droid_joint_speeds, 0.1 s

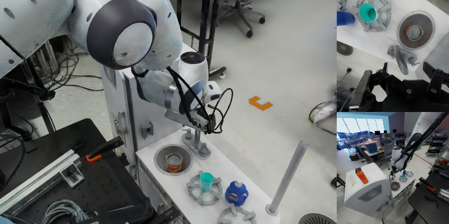R joints 8 68 6 -88 -16 165 -4, 664 186 183, 16 8 -98, -48 87 -1, 85. Camera 190 -365 924, 40 62 -67, 84 -54 0

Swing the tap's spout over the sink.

[0.00, 0.01, 0.00, 0.01, -0.01, 0.00, 0.01, 0.03]
